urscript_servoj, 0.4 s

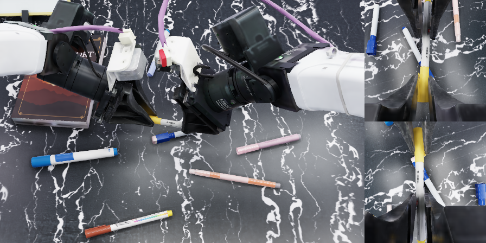R joints 34 96 57 -12 -31 -29, 288 -20 68, 15 73 -67, 97 -24 -3, 9. L joints -21 111 67 -27 66 68, 304 41 64, -19 -91 -38, -98 20 1, 12. Camera -117 -2 701, 54 -2 -84, -2 -100 1
servoj([0.5988, 1.6777, 0.9868, -0.2026, -0.5477, -0.5050]) # right
rq_move(229) # right
servoj([-0.3667, 1.9390, 1.1764, -0.4775, 1.1572, 1.1796]) # left
rq_move(220) # left

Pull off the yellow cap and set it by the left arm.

servoj([0.5453, 1.6122, 0.9735, -0.3364, -0.5038, -0.5378]) # right
rq_move(255) # right
servoj([-0.2833, 1.8630, 1.1429, -0.5868, 1.0851, 1.2268]) # left
rq_move(255) # left
